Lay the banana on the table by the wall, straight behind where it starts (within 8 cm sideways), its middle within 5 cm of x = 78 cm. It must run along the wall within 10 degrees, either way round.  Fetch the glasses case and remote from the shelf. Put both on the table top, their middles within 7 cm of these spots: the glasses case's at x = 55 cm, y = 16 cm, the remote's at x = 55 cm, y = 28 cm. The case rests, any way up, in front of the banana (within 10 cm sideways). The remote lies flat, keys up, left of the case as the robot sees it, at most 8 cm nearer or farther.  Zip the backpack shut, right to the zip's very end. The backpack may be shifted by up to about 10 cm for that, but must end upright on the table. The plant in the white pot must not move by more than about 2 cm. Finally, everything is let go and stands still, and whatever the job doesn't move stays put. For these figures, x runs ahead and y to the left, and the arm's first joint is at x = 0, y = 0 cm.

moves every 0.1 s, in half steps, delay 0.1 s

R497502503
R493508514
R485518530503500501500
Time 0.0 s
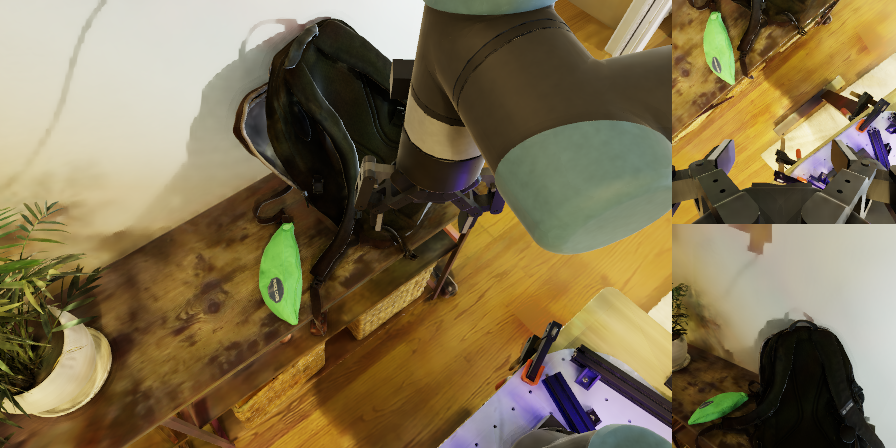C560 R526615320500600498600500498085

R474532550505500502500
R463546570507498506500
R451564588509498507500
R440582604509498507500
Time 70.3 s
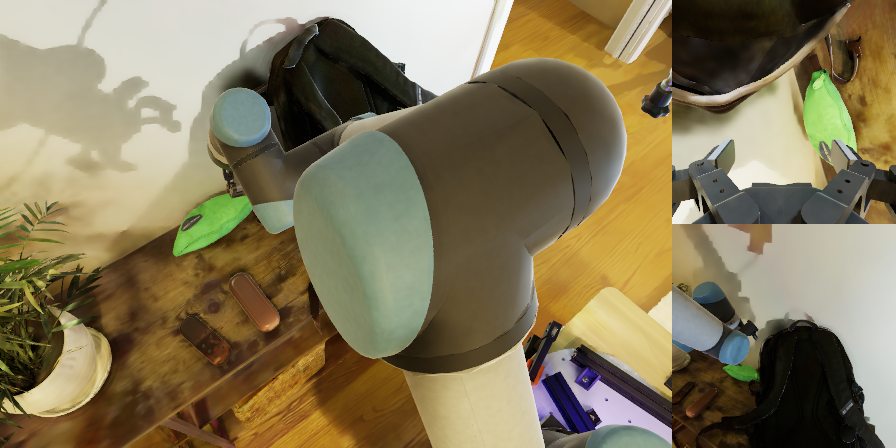C560 R451676391471587539529547417085

R607338609506444463500
R610340595505446465500
R612342580502448469500
R611346568501450471500
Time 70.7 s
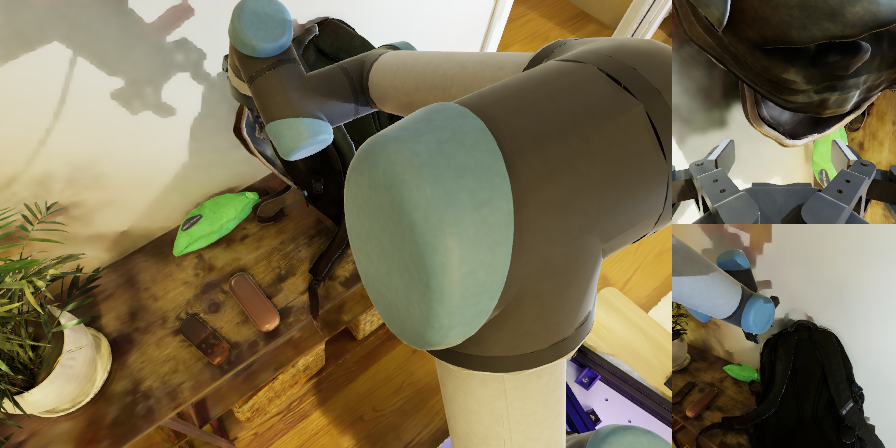C560 R463658405476590536554543428085

R608354554500452474500
R603362543501456476500
R597372533500460478500
R588384523498464481500
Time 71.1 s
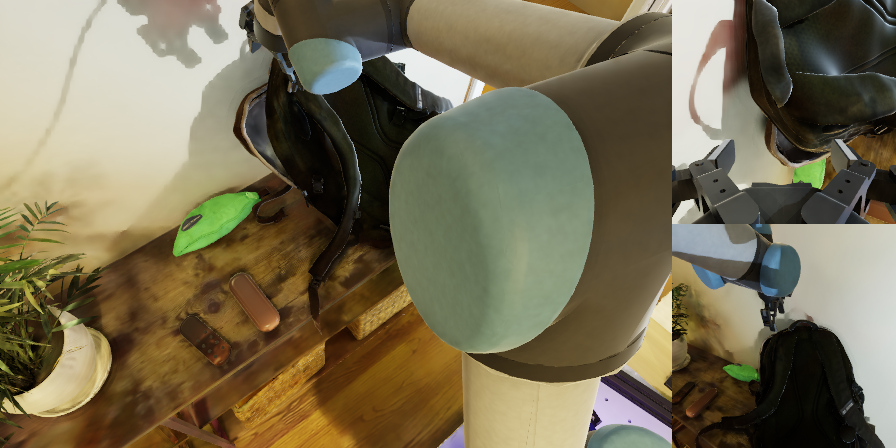C560 R476641413480593532572536441085

R578398515499468483500
R565414509499474487500
R553432506498478490500
R538450501499486494500
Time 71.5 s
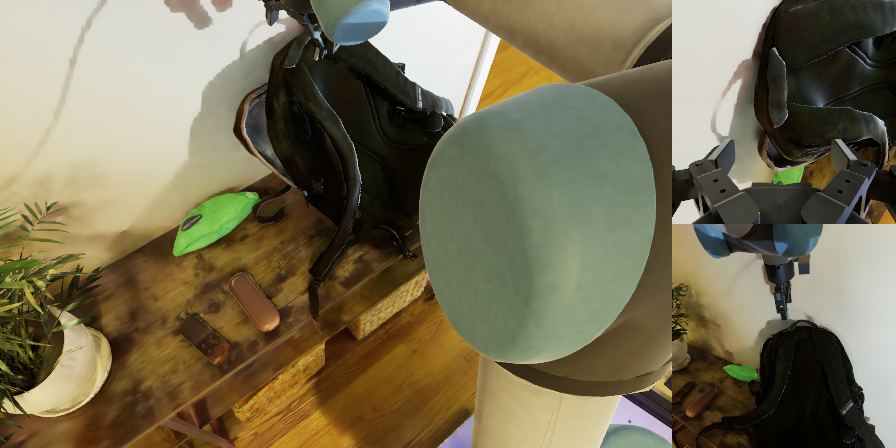C560 R486629415483594529582530451085

R524466501498490496500
R514478498
R508486499
R504490498
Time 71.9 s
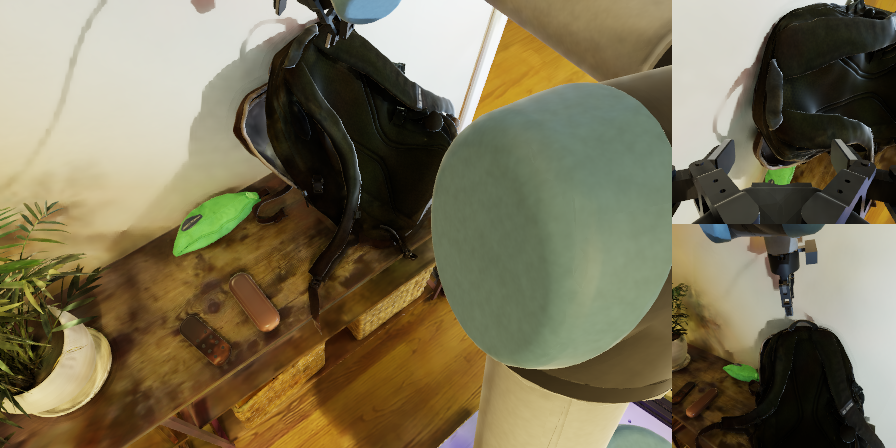C560 R489624416483594528585528455085

R504492498
R502494499
R502494499
R501496497
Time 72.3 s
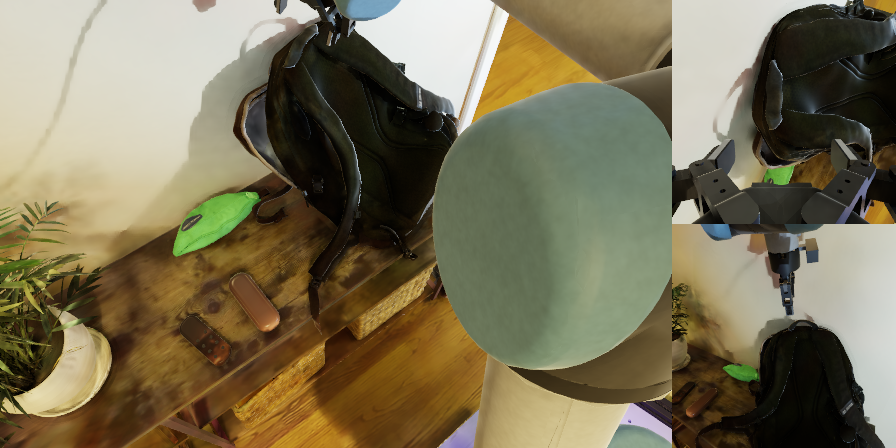C560 R489624416483595528585528456085

hold
hold
hold
hold
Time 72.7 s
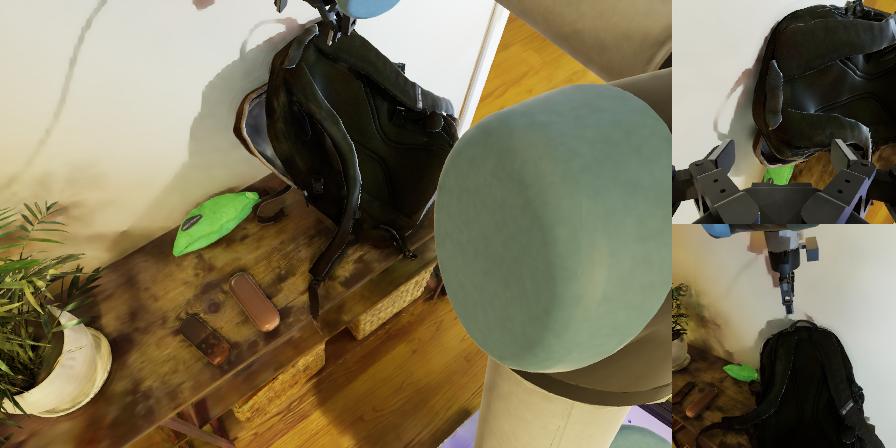C560 R489623415483595528585528456085

hold
hold
R498512510499500503468
R497518519496500506468
R497526528492500508468
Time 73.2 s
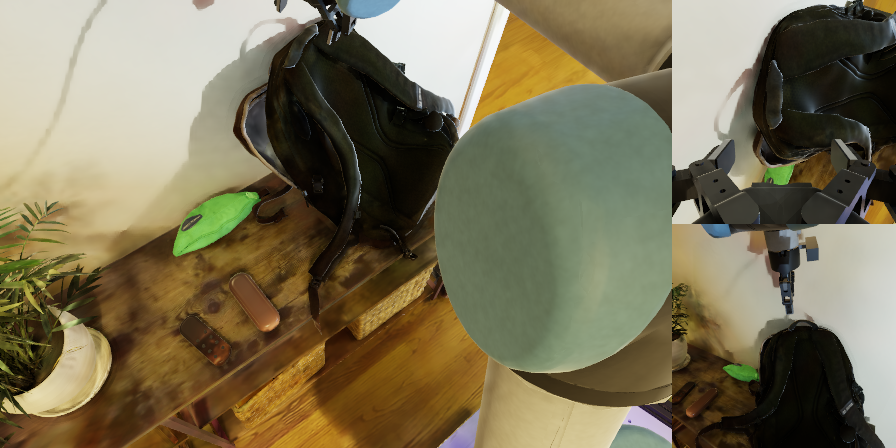C560 R489623416483595528585528456085

R495530535491500510490
R497534538489498511479
R497534538489498511493
R497536538489498511500
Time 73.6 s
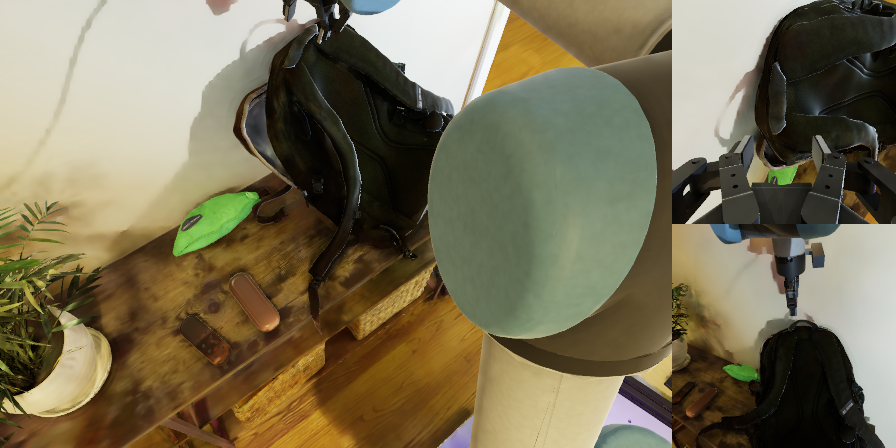C560 R489626419479595525584530455053

R497532534491498510500
R495532530492500508500
R495532524494500507500
R494532522493500505500
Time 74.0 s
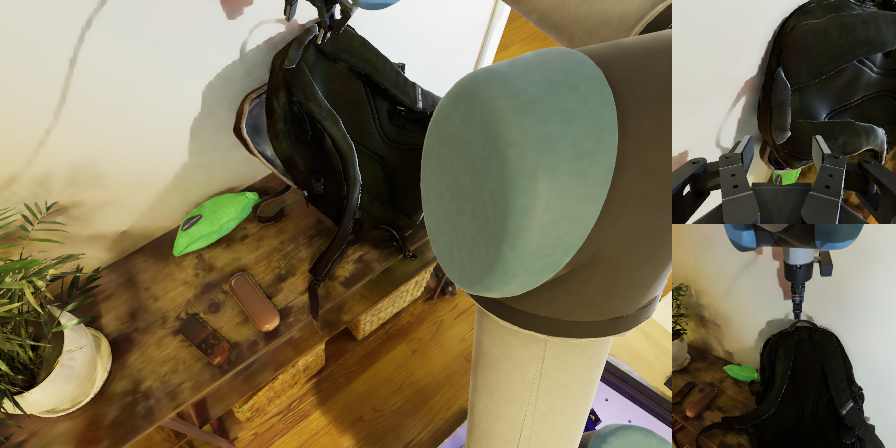C560 R489629423475594521583532454053

R494532518495500504500
R494530516
R495528515497500503500
R495526513
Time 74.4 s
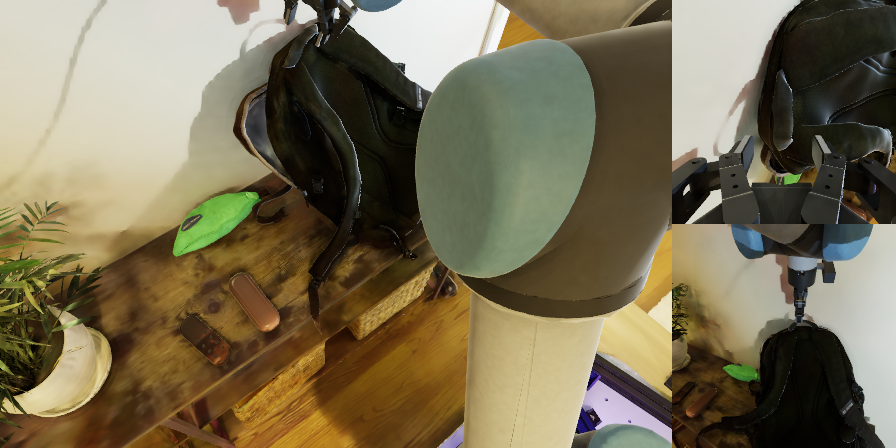C560 R488632425473594519582533454053

R495524513497498503500
R495522513
R495520513
R497518512
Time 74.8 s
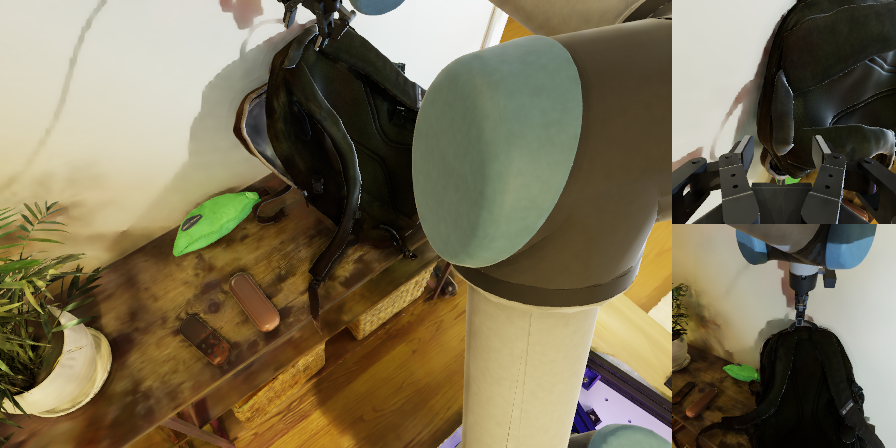C560 R487635426472594518582533454053

R497516512
R496514510499500503500
R496514510
R498512510
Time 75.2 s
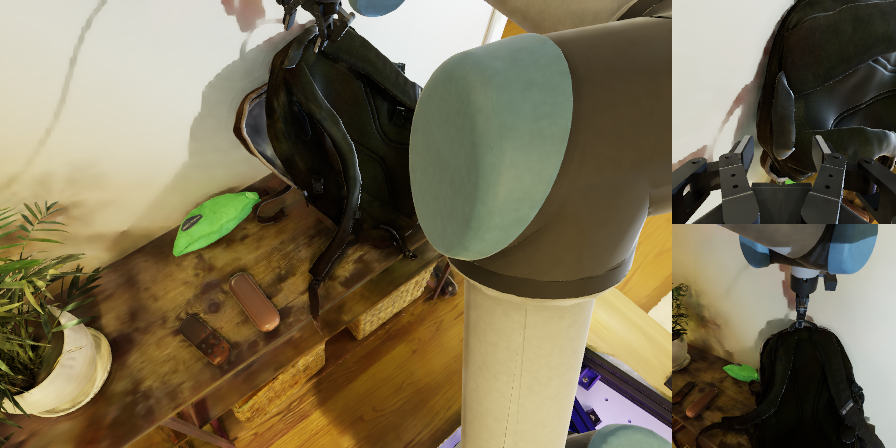C560 R487637426471594517582533454053

R498512510
R498512510
R498510510
R497510508
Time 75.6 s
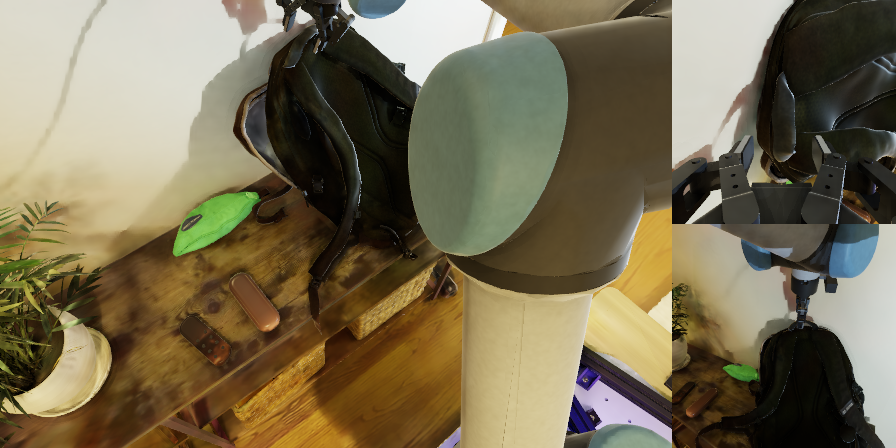C560 R487638427471594517582534454053

R497508508500500500485
R497510508500500500485
R497510508500500500485
R497510508
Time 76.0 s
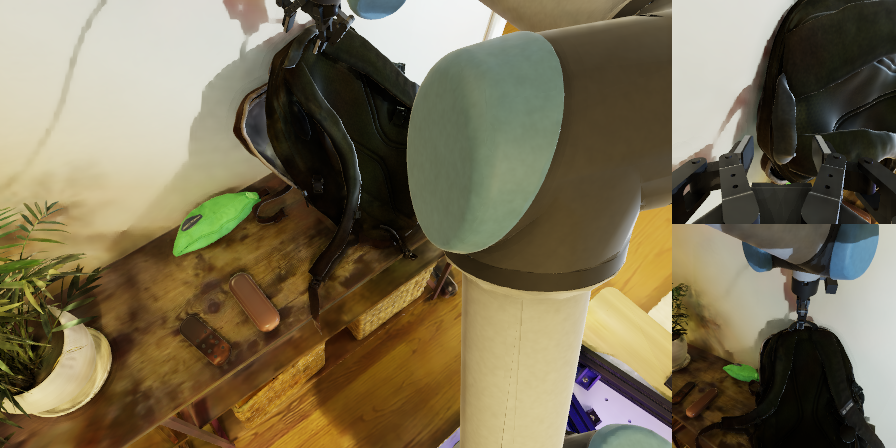C560 R487638427471594517582534454048

R497510508500500500495
R497510508
R497510508
R499508507501500502462
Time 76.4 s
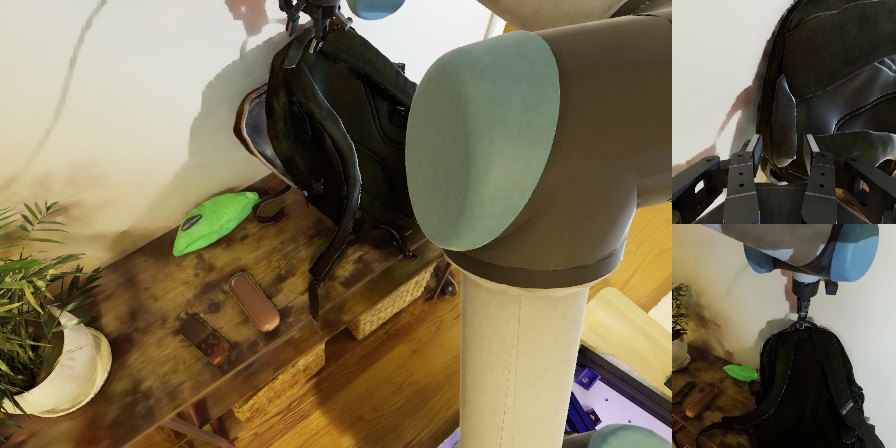C560 R486639428471594517582534453038

R498506505501500502462
R498506505501500502462
R498506505
R500506504500500500472
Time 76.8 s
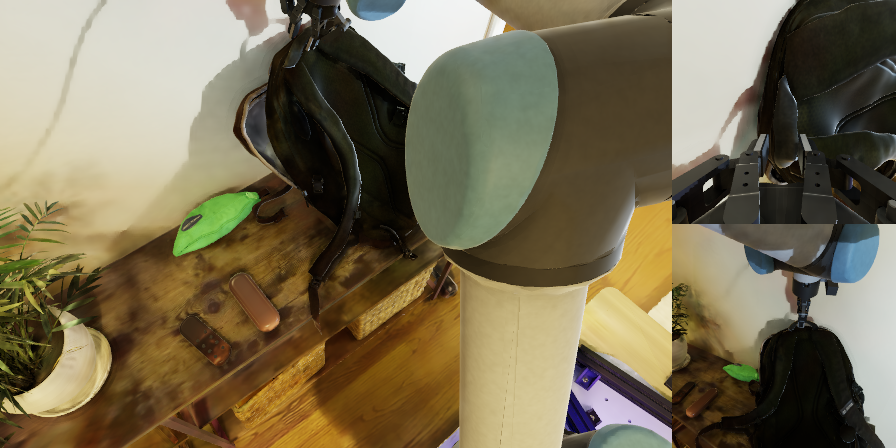C560 R486639428470594517582534454024

R499506503500500500481
R501506502500500500481
R501506502499500498481
R501506502
R501506502
R501506502
R503506501
R503506501
R502506499
R502506499
R502506499
R502506499
R502506499
R502506499
R502506499
R502506499
R502506499
R502506499
R502506499
R502506499
R509506490499504498490
R516506480499510498490
R522506471499514498490
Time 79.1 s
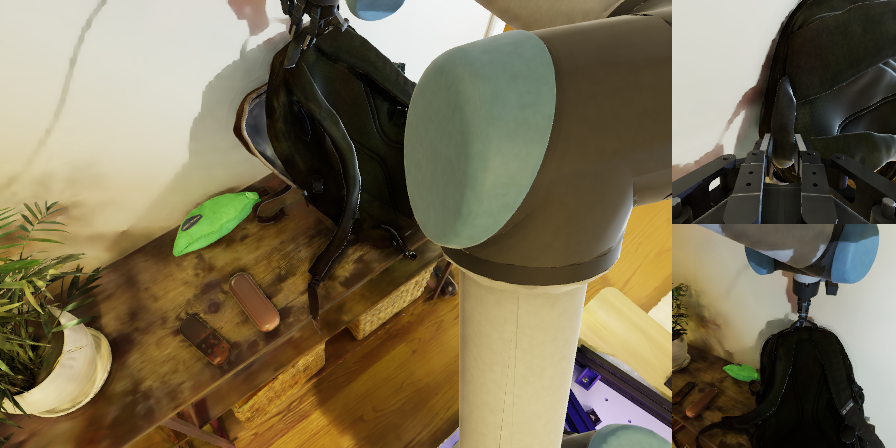C560 R486639428470594517582535454019

R527504462497516499490
R530504459497518499490
R528502460498516501490
R528502460500514500490
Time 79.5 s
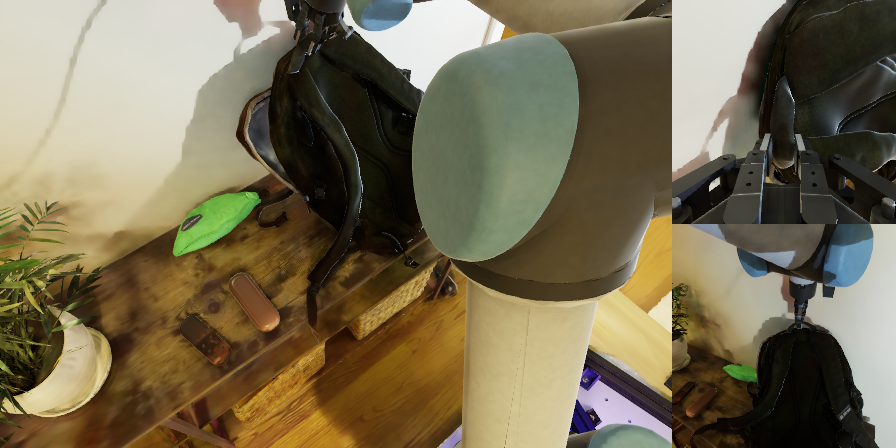C560 R488640425471594519579534449019

R530502459500512500490
R530502459500510500490
R530504457500508500490
R530504457499508498490
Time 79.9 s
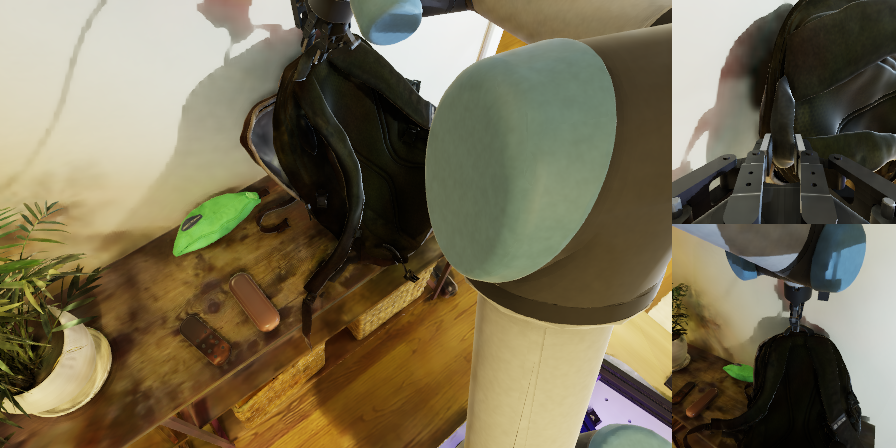C560 R492640420472594520576535445019

R526504463499506498490
R523502468
R519504472
R516504480500502500519
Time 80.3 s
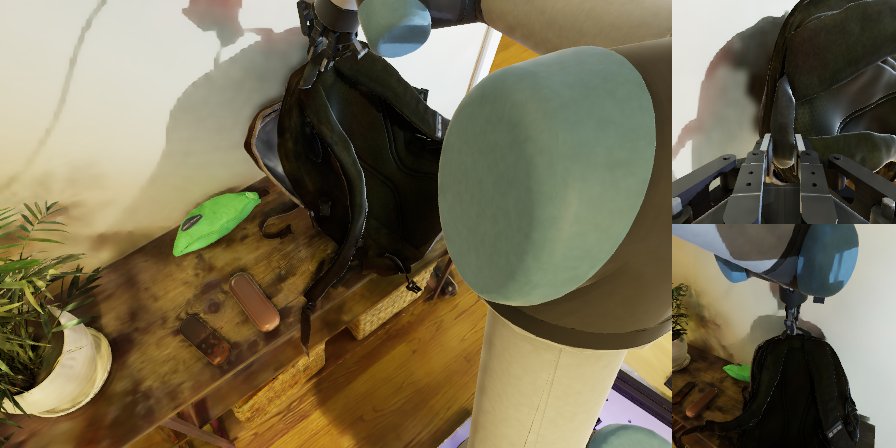C560 R494640416472594521575534443019

R511504485500502500519
R507504491500502500519
R506504493499502498519
R504502494499502498516
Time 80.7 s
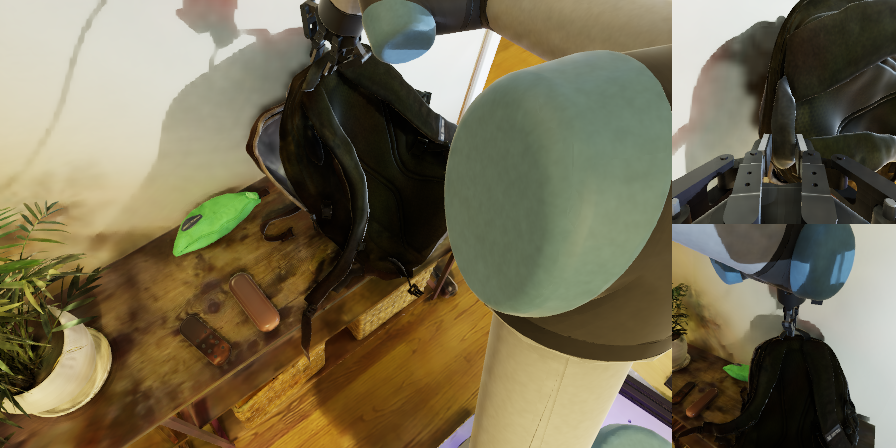C560 R496641414472594521574535443030

R503500497
hold
hold
hold
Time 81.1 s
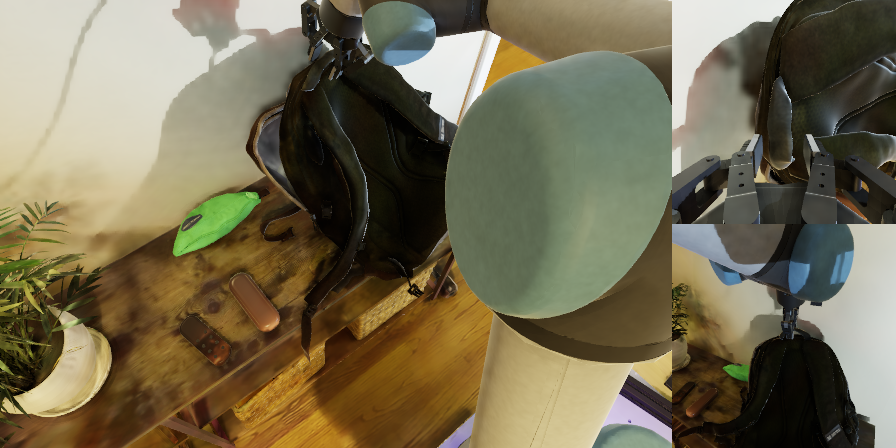C560 R496641414473594521574534442038

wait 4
R499488494
R500478489
R499468483
R500462480
R501460478
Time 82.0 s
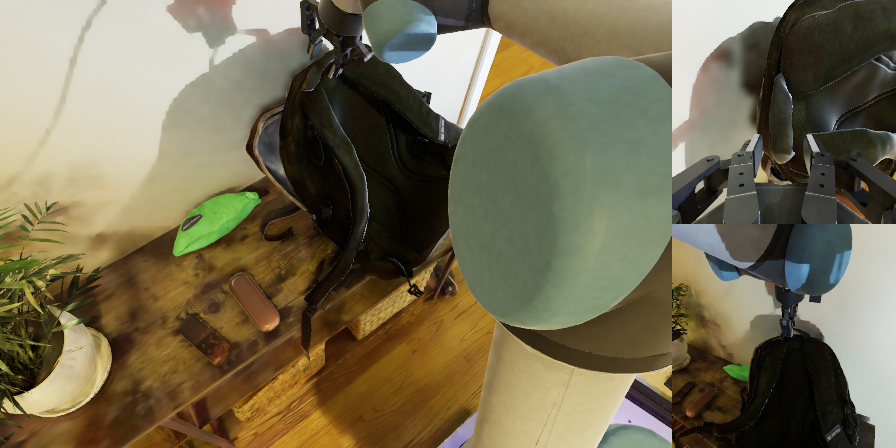C560 R496639413473594521574534442038

R502458475
R502458475
R502458473
R502468480
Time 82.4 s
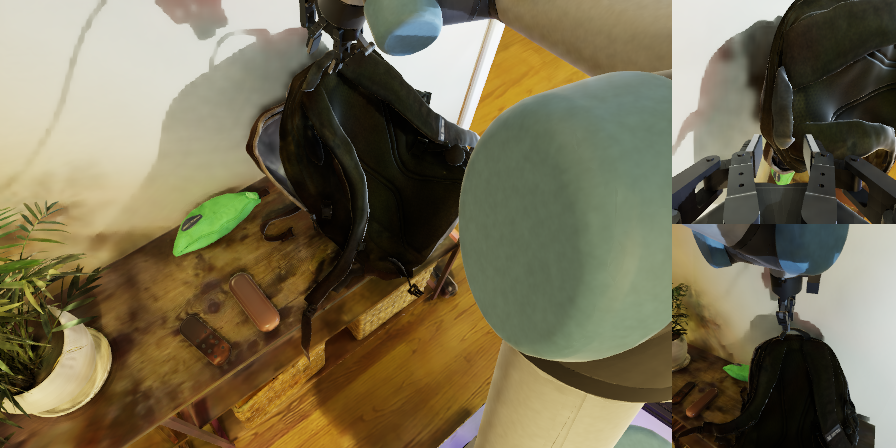C560 R496634410473594522574534442038

R502478484
R501488491
R502496495
hold
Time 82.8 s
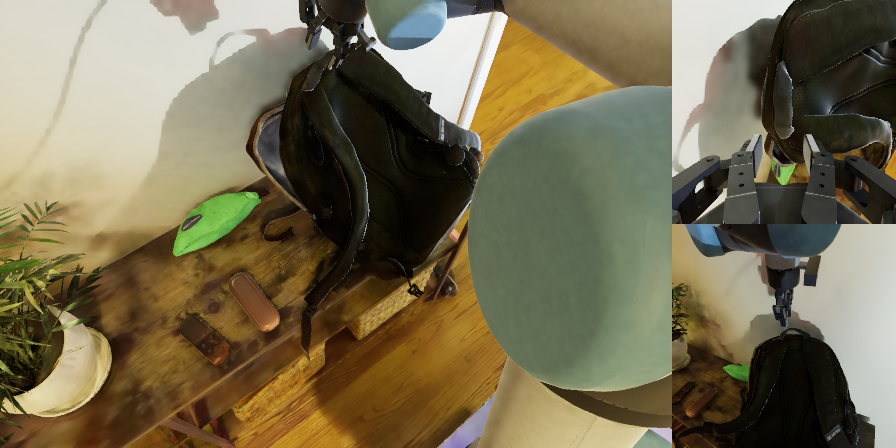C560 R496630408473594522574534442038

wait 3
R479528485496498495500
R426592444493492483500
R366670385490484465500
R376660392492484466500
R347704345494478455500
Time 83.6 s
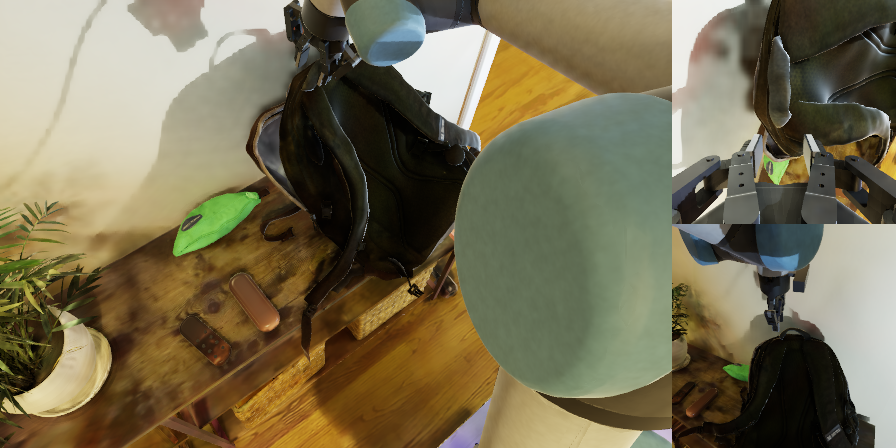C560 R489639402478596518578528443038

R386656379497482467500
R382670355501480461500
R402646368503482466500
R428610398502486475500
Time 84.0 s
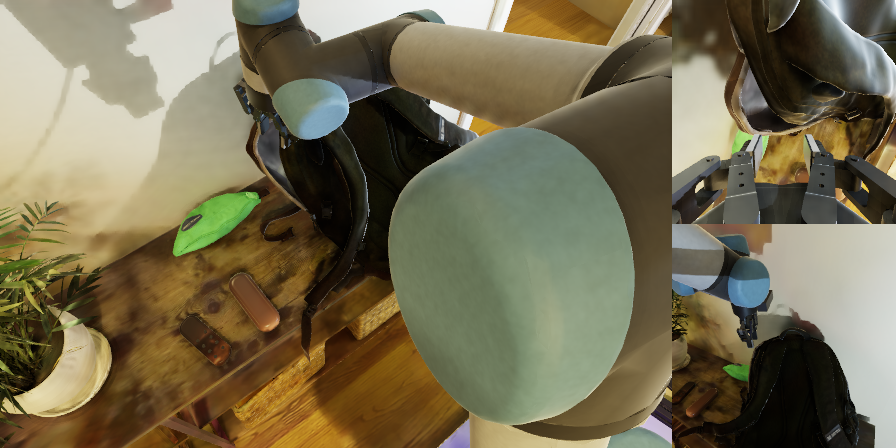C560 R474659386493599515585514449038

R453574431502492484500
R473544462501496491500
R486524482
R491514493
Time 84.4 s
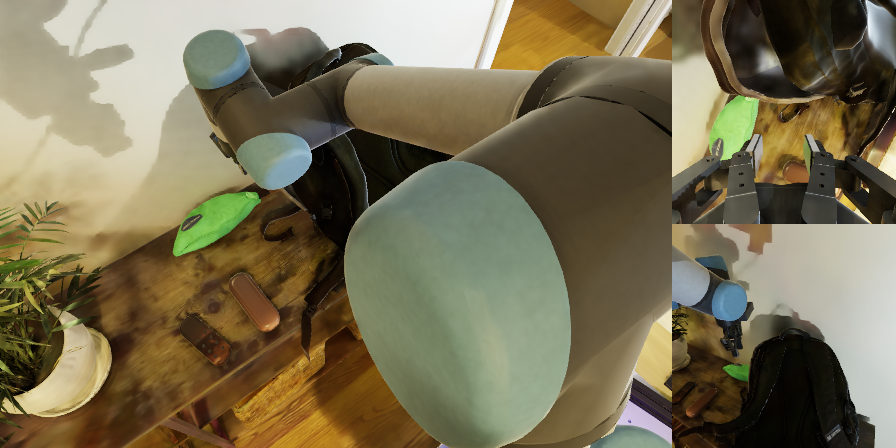C560 R467669376501599515588506453038

R495508498
R496506502
R497502503
hold
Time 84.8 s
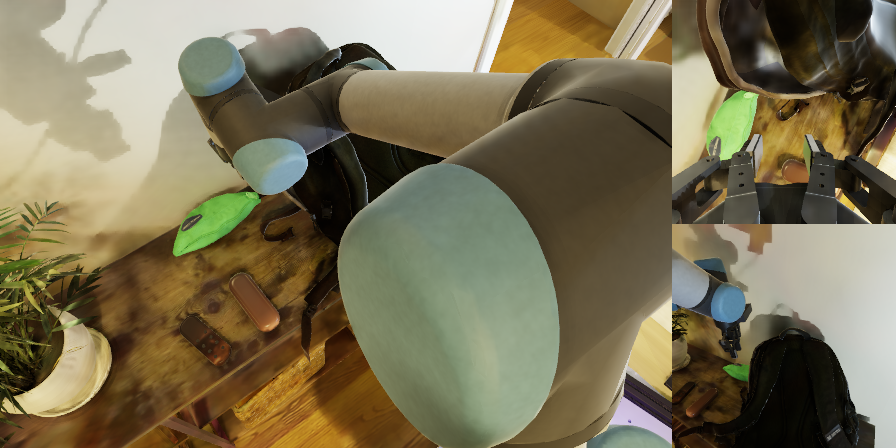C560 R467671375502599515588505453038

hold
R499496503
R501496502
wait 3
R503504501502498499500
R509520501505498491500
R517546499511496480500
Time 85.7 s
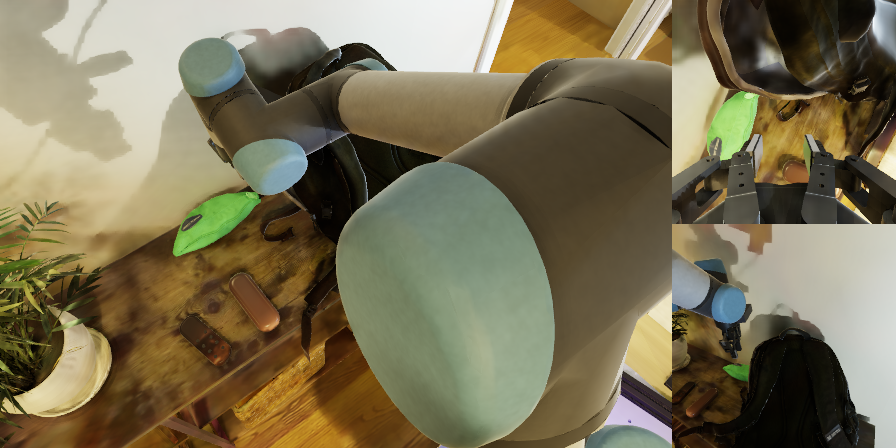C560 R466671375502599515588506454038

R529578496516494467500
R541606494522492454500
R550626490529490444500
R559634486534488436500
